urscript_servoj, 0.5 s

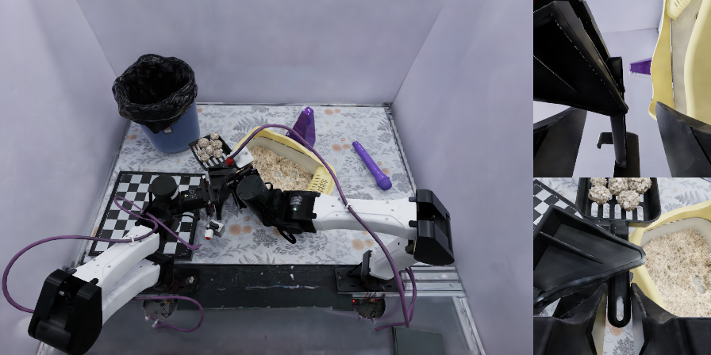R joints 75 86 66 -5 38 15, 204 87 240, 78 53 -33, 57 -82 2, 22. L joints -21 48 14 31 53 95, 225 96 227, 27 -96 -4, 3 5 -100, 70. Camera -193 19 887, 54 -2 -84, -1 -100 2
servoj([1.3096, 1.4937, 1.1440, -0.0867, 0.6633, 0.2684]) # right
rq_move(189) # right
servoj([-0.3679, 0.8462, 0.2440, 0.5447, 0.9307, 1.6531]) # left
rq_move(45) # left

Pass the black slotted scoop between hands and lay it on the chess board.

rq_move(255) # right
servoj([-0.3703, 0.8473, 0.2189, 0.5878, 0.8977, 1.6368]) # left
rq_move(164) # left
